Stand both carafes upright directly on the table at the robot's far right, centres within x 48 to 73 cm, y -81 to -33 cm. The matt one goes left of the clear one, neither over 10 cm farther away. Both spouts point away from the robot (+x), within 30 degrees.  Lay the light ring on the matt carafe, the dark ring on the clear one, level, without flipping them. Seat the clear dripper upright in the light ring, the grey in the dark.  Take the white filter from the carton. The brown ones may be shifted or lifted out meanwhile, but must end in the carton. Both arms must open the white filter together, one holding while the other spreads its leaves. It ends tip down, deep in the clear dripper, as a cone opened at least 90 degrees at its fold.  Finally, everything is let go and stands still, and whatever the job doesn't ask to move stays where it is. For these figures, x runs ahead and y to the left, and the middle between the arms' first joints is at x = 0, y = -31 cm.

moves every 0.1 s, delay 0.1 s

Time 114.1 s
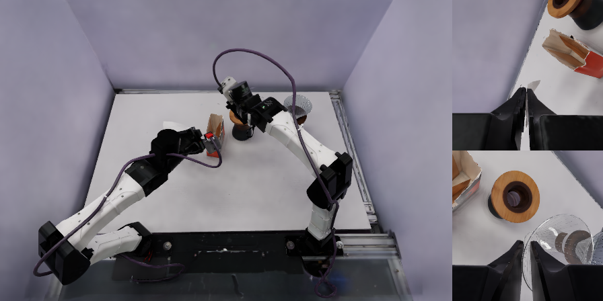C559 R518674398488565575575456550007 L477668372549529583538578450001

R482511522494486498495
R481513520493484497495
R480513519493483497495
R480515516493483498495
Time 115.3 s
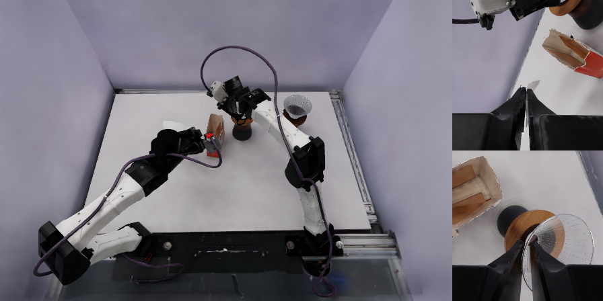C559 R509692411475575561557461572007 L477668372549529583538578450001

R497496499503499503495
R497496498502499503525
R498496498501499503525
R498496497501499502522
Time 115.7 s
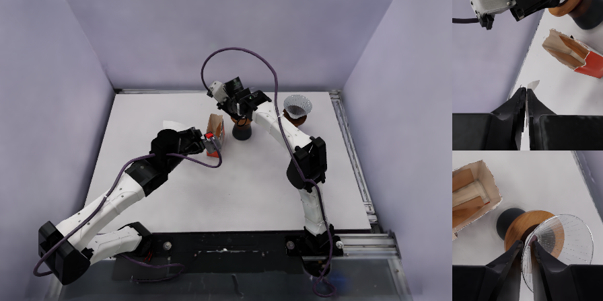C559 R509692411474574562557460572029 L477668372549529583538578450001

R499496496
R500496496
R500495496
R500494498
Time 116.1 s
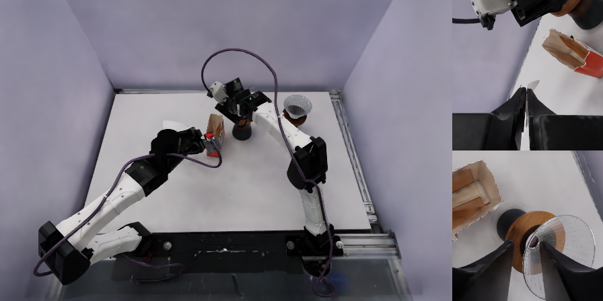C559 R509692411473574562557460572030 L477668372549529583538578450001

R499496498
hold
R501492494501500501500
R502482488502499502500
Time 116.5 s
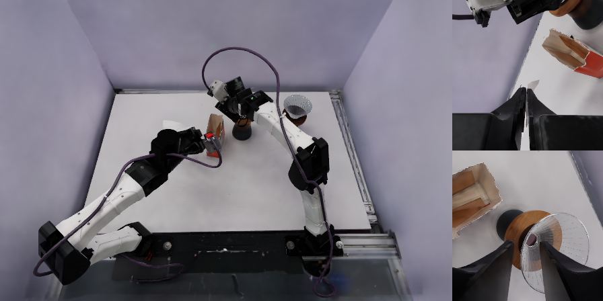C559 R509690410472573563557460572030 L477668372549529583538578450001

R503468482504498504500
R502456480507498505500
R497461479508491506500
R491472480508485505500
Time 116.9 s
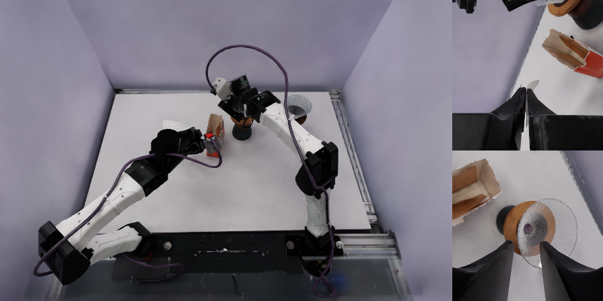C559 R511678405468568566558458570030 L477668372549529583538578450001

R484488483507478504500
R480496487507474503500
R477498490507472504500
R478496490508471505500
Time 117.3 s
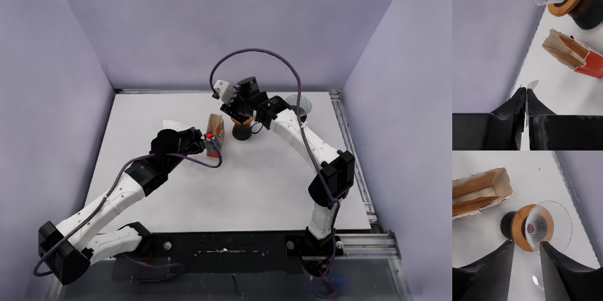C559 R508676398452563561544456579030 L477668372549529583538578450001

R479492491508471506500
R480490490509470507500
R479489489508470508500
R478491487507469508500
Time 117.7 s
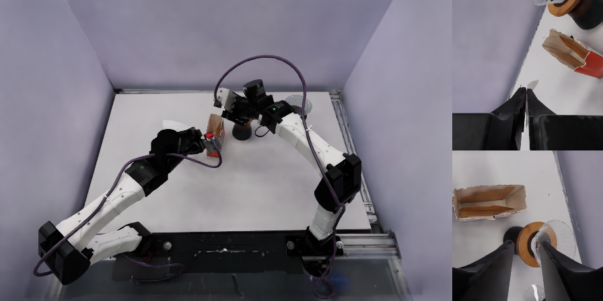C559 R505674395434556551525453584030 L477668372549529583538578450001

R479493486506469508500
R479494485506469508500
R480495483505469508500
R480496482505469509500
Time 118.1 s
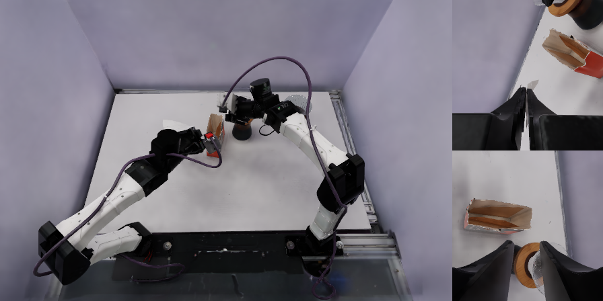C559 R500671392419548534506448585030 L477668372549529583538578450001

R481497482504469509500
R481499482503469509500
R481502483502468508500
R480504484500468508500
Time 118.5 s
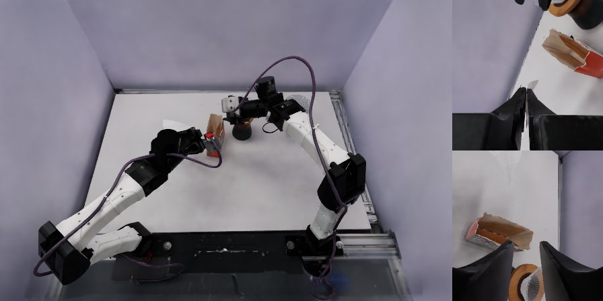C559 R497667388409538514488442580030 L477668372549529583538578450001

R481505483499468507500
R484507480497469507500
R484507477495469507500
R484509475494469507500
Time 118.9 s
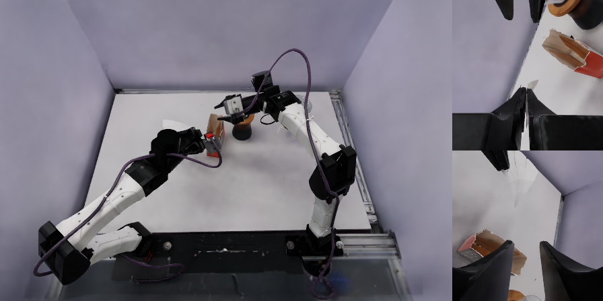C559 R491664385406531490471436571030 L477668372549529583538578450000

R480514476492475505500
R479519475490482503500
R480522475489488501500
R478516477491491501500
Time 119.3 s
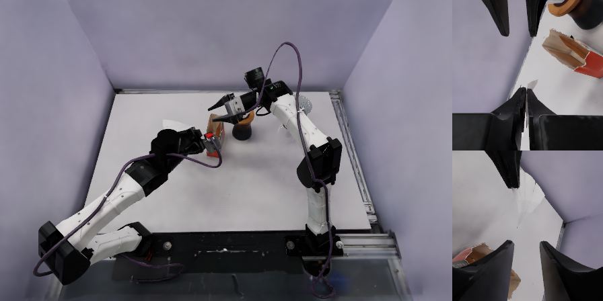C559 R487664382407527474462433564030 L477668372549529583538578450000

R484516483491493500500
R487515489492495500500
R489513492491497499500
R488515492491497499500
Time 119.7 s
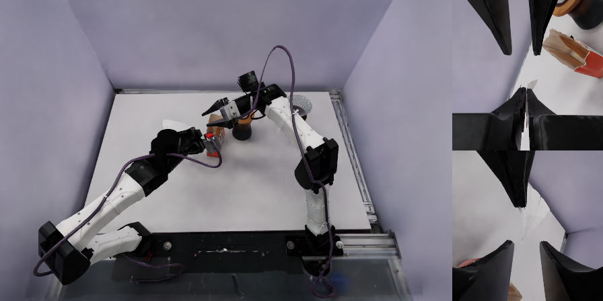C559 R483665379408526470461432562030 L477668372549529583538578450000

R486516490491497498500
R486516490491497498500
R487515491491498498500
R490516493491499498500
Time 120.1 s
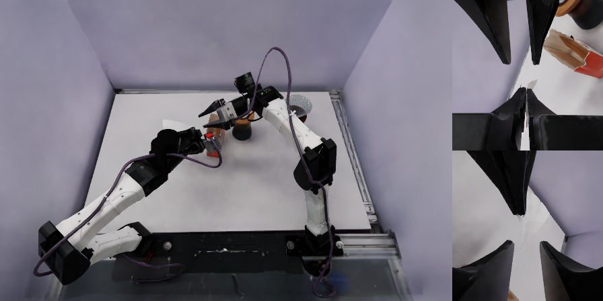C559 R480666378408525469460433562030 L477668372549529583538578450001

R493515494492499497500
R495511495493499498500
R496507495494499498500
R497507495494499498500
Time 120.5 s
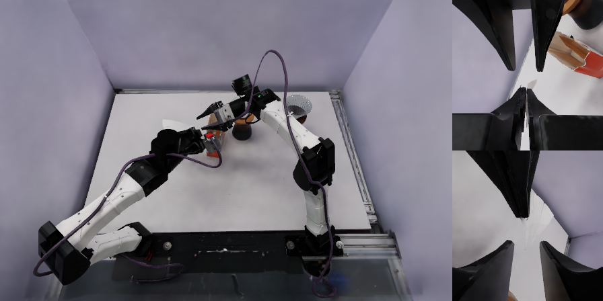C559 R479668378408525468460434564030 L477668372549529583538578450001

R497508494493499498500
R497508495494499498500
R498508496495499498500
R499507497496499499500
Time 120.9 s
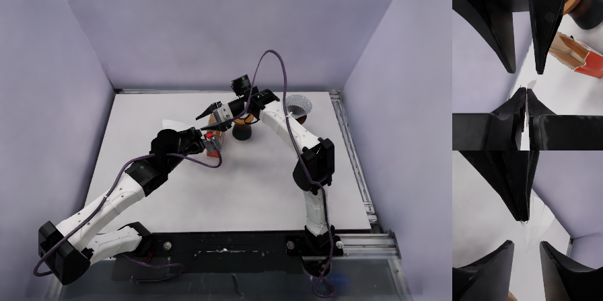C559 R478668376409525468459436565030 L477668372549529583538578450001

R500507499497499499500
R500507499497499499500
R500506500
R500505501
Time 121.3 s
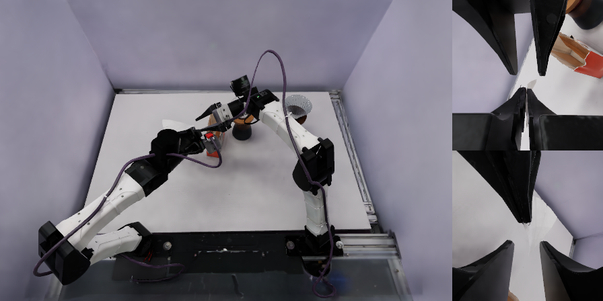C559 R478669376409525467459438567030 L477668372549529583538578450000

R500503501
R500498501
R500495501
R500495501
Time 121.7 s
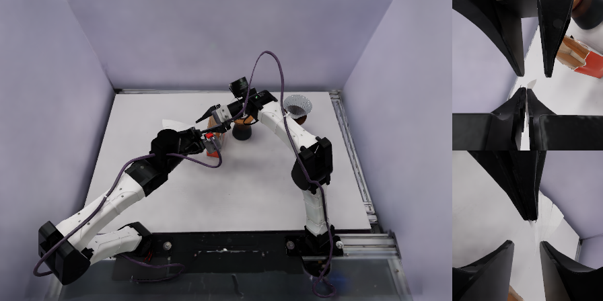C559 R478671376410525466458440568030 L477668372549529583538578450000

R500495501
R500495501
R500496501
R500496501
R500497501
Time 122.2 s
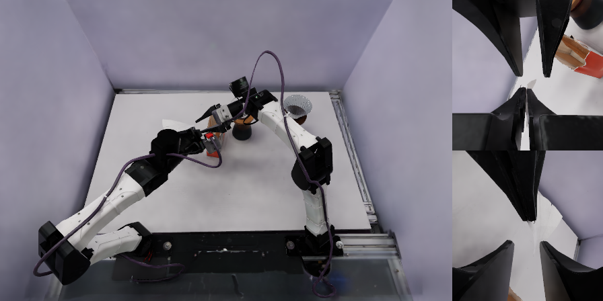C559 R478670376409525466458439567030 L477668372549529583538578450000

R500498501
hold
hold
hold
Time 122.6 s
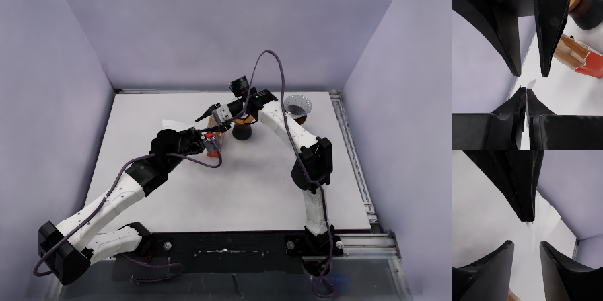C559 R478670376409525466458439567030 L477668372549529583538578450000

R498500499500500500495
R496500499500500500495
R494499499501500500491
R492499498501499500494
R490499497501499500490
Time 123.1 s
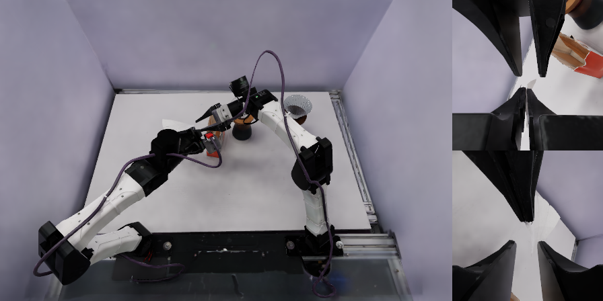C559 R477669376409525466458438566021 L477668372549529583538578450000

R489500498500499500493
R491505499499500499491
R493506501499501498495
R495506501
